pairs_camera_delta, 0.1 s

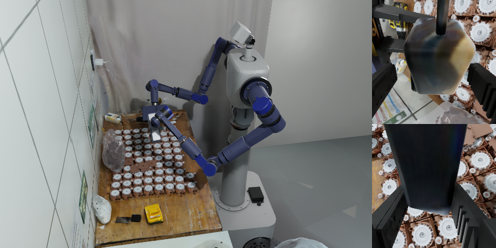R -174 40 1929, 6 99 -13, -98 9 20, 30. L -183 42 1855, -13 19 97, 20 97 -16, 58. Camera 1291, 0 -83 -56

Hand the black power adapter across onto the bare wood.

R: position x=+0 y=+0 z=+0 rotation rx=+0.0 ry=-0.1 rz=+0.0 grip=-30 | L: position x=+0 y=+1 z=+3 rotation rx=+0.0 ry=+0.1 rz=+0.1 grip=-2
